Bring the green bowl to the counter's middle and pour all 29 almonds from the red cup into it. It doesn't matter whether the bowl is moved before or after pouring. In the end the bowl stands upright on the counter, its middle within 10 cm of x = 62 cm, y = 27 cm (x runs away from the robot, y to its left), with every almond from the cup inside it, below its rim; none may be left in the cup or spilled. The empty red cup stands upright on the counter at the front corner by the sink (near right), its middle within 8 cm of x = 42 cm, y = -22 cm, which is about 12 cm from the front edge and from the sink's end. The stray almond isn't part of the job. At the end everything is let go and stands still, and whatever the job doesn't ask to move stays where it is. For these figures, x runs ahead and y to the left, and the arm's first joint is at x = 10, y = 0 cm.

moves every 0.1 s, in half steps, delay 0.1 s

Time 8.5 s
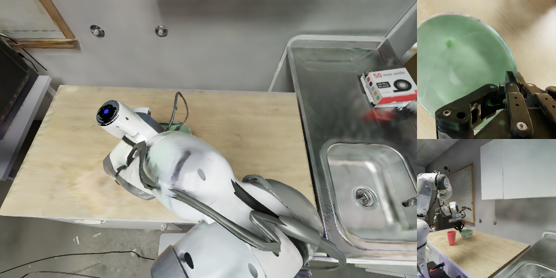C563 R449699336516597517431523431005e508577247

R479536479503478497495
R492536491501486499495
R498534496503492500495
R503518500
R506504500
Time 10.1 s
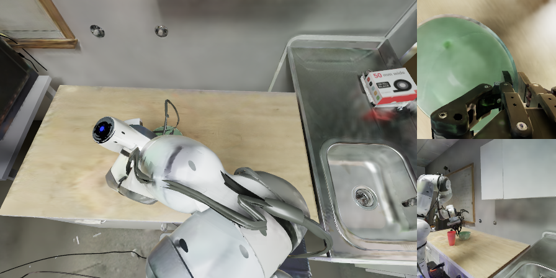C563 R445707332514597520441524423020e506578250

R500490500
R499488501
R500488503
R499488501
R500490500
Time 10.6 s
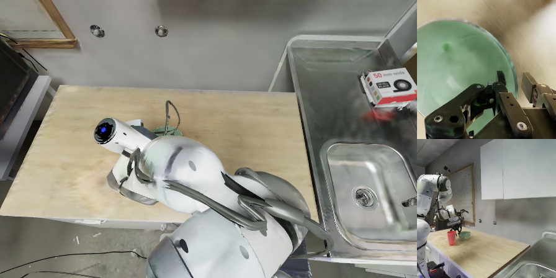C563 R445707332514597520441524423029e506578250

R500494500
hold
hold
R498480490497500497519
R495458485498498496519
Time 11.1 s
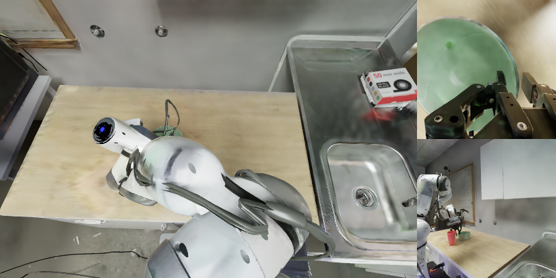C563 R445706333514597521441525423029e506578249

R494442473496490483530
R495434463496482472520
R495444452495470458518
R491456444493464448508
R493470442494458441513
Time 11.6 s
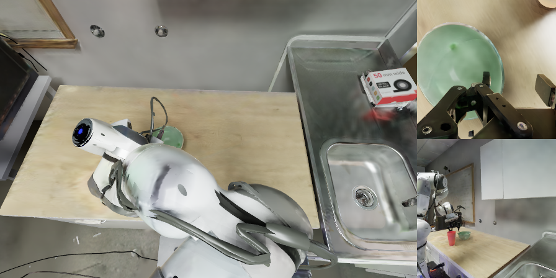C563 R444697326526594520452531418064e505576244

R494478444494456438506
R493488448492454437513
R492498449492454437507
R489504452491454435513
R489508452491454435506
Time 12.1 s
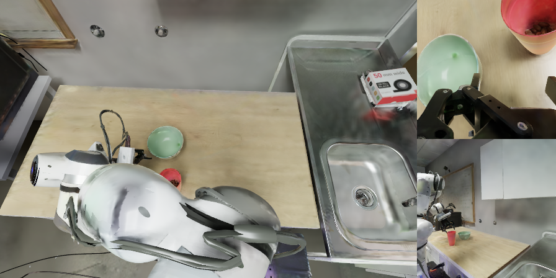C563 R445692311555579529491539408082e498577242

R487508451491454435506
R487508451491456435500
R487508451491456435500
R487510451491456435500
R489512452492456437500
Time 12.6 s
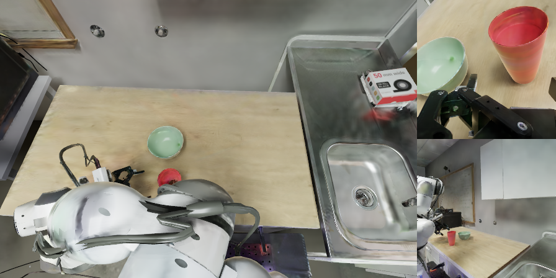C563 R446691298573553544533529410088e488582245

R493512451492456437500
R502516453493458442500
R509518454494460447500
R521518476496470459500
R531520495497476470500
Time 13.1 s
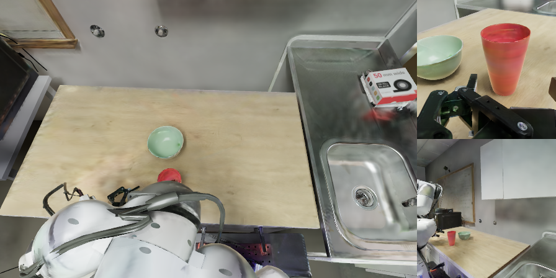C563 R448692287575528560561508421088e478588246

R523516510498484482500
R514510515499490489500
R504506514500494494500
R496504513
R495504512
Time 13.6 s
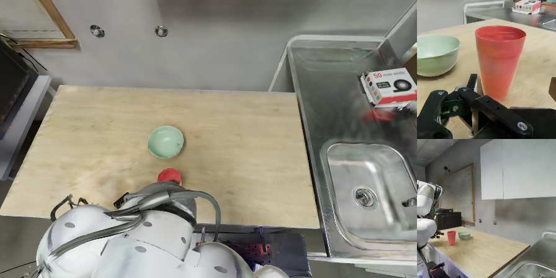C563 R452694286573522565567501425088e477589246

R495504512
R496504510
R499506507
R500506503
R500506500
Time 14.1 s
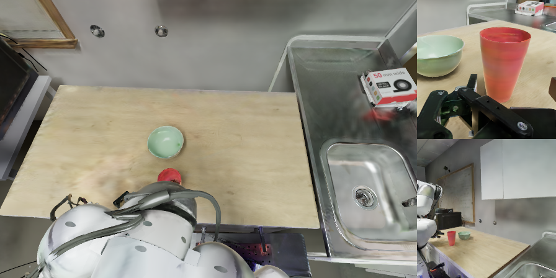C563 R451694288572521566568500427088e477589246

R499504499
hold
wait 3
R512504516
R527510535
R548516554
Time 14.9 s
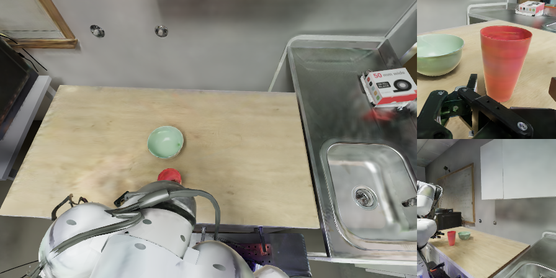C563 R452694288572521567568500427088e477589247

R565524566
R569526564
R568522559
R558516546
R549508538499494504500
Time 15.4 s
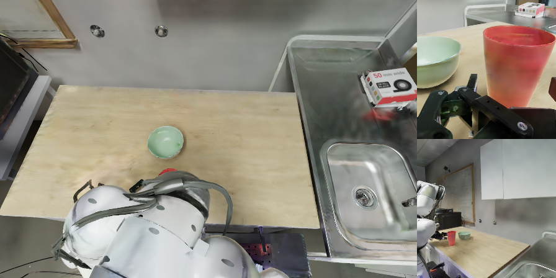C563 R462699300573519565567499425088e481589251

R537502528499494504500
R529500521499494504500
R519498512499496504500
R512496505499496504500
R507496501499496504500
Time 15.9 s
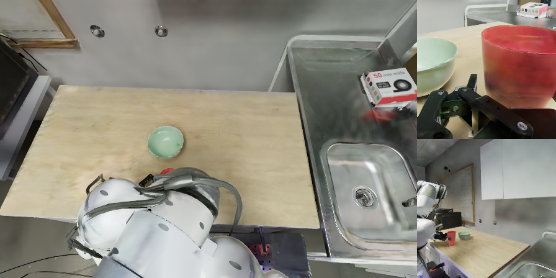C563 R468700305573519566567499426088e483588253

R504496501497496506500
R504496501497498506500
R504496501
R506494500499498504460
R506494500499498501460
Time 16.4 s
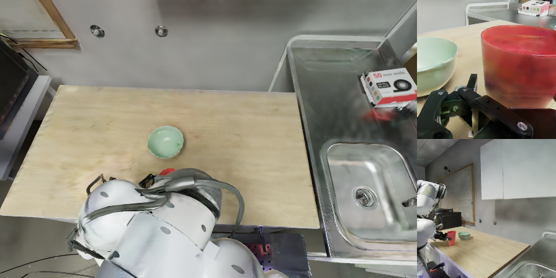C563 R468700306572521567568500427087e484587252

R504496498500500500460
R501500499499500499460
R499502499499500499460
R499502499500502500460
R499502499500502500460
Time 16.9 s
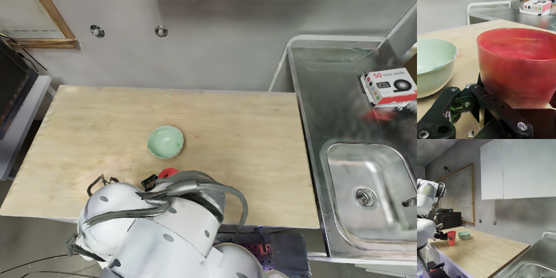C563 R469700305571521567569500427070e485586250

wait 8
R497480500
R499460501
R500422506500492500490
R503386508500484500490
R513358522499468501490
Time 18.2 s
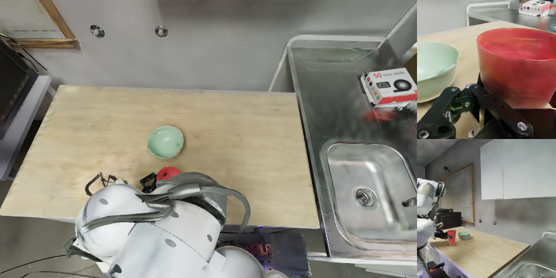C563 R468696306571522567569500427070e488583246

R524342533499454501490
R546350563500444500490
R562362587504438496490
R578404608505438494490
R586446617503440494490
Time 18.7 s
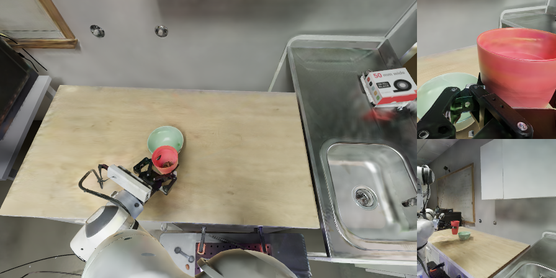C563 R468673319550526583585502448070e504570221

R584494619498442493490
R575528618496444496490
R560556604494450497490
R545572594494456500490
R525578574493468502490
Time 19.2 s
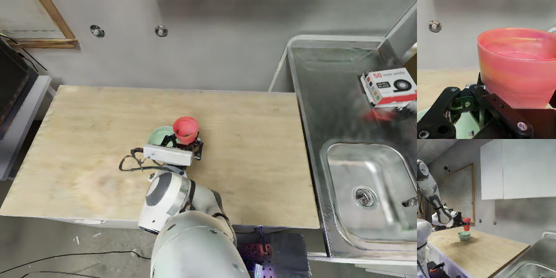C563 R483670343519523596598499481070e513569214

R509578565493478505490
R493560544493486505490
R486542528495490503490
R485524514497494503490
R489514506499494504490
